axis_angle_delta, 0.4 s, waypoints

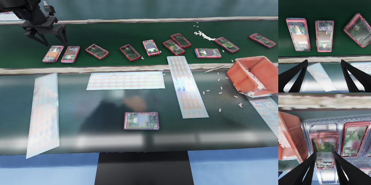R 468 -566 83, 0 1 -100, 3 -100 -1, 47. L 635 390 94, 0 0 -100, 0 -100 0, 85. Base. Camera 220 27 385, 50 0 -87, 0 -100 0

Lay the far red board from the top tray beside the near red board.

right position: 0.2 0.0 0.4; rotation: 0.05 -0.99 0.09 0.5; gripper: 5.2
left position: 0.0 0.0 0.0; gripper: 8.6
